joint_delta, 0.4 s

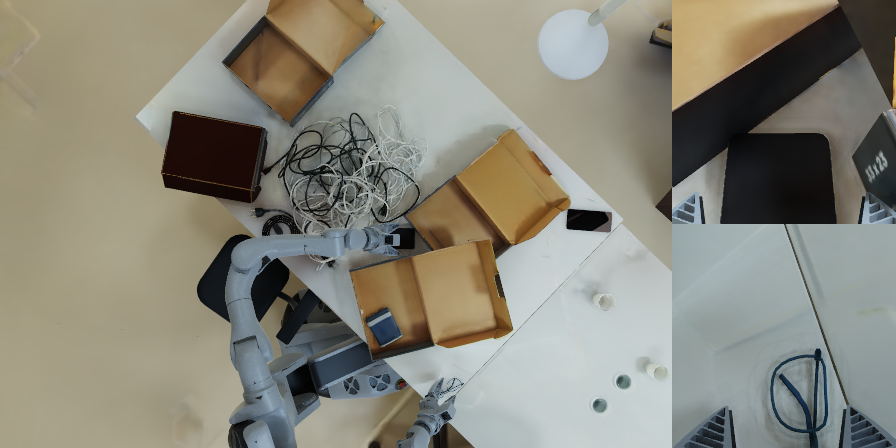R joints -56 -63 -41 -121 103 -48 -48, 292 -185 37, 55 16 -82, 27 -96 0, 67. L joints 88 68 -4 -107 -60 62 -11, 286 394 42, 53 -19 -83, -33 -94 0, 92. Base. Camera 111 486 2033, -1 1 -100, 95 -30 -2

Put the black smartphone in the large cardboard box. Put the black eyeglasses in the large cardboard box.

R511504487510491505506502 L486496520509504492500501 B500500500
